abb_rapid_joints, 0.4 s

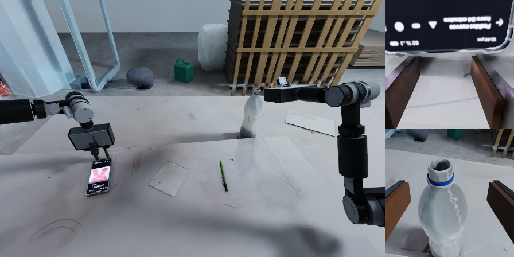R joints 151 -78 -100 -89 24 82 2, 806 -310 261, 88 22 -42, 24 -97 0, 56. L joints -7 61 19 -82 -96 74 115, 673 394 14, 3 1 -100, -24 97 1, 38. Torso joints 495. Base. Head 0 39. Camera 128 0 621, 77 0 -63, 0 -100 0
T_ROB_R: MoveAbsJ [151.5,-78.1,-99.6,-89.1,23.9,82.4,1.6], vmax, fine, tool0;
T_ROB_R: g_MoveTo 56.2;
T_ROB_L: MoveAbsJ [-6.6,61.3,19.4,-82.0,-96.3,74.3,114.6], vmax, fine, tool0;
T_ROB_L: g_MoveTo 38.1;
Set_torso [495.5];
Set_base [0.0,0.0,0.0];
Set_head [0.0,39.0];

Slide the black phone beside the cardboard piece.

T_ROB_R: g_MoveTo 55.3;
T_ROB_L: MoveAbsJ [-6.6,61.0,19.0,-84.9,-96.7,74.8,115.5], vmax, fine, tool0;
T_ROB_L: g_MoveTo 38.0;
Set_head [0.0,38.9];
